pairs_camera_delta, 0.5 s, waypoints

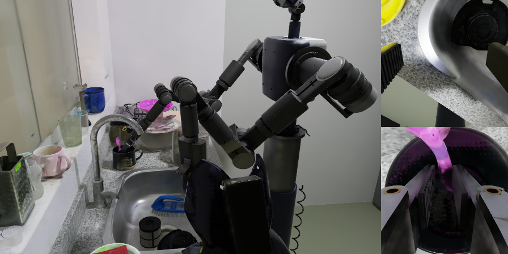R -323 115 1440, -64 73 25, 11 -23 97, 17. L 19 215 939, 8 93 36, -73 -19 65, 74. Camera 839, 0 -94 -34

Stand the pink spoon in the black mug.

R: position x=+0 y=+3 z=-1 rotation rx=-0.6 ry=+0.0 rz=+0.0 grip=-5
